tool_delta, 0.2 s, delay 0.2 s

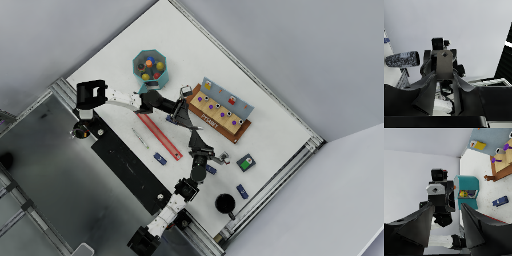R 16 1223 245, 19 9 98, 12 99 -12, 48. L -9 1212 287, 89 -17 -43, -15 -98 8, 29. Camera 1487, 0 98 22, 100 0 0

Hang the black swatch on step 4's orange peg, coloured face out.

R504482514505501497500 L501500500500501500471
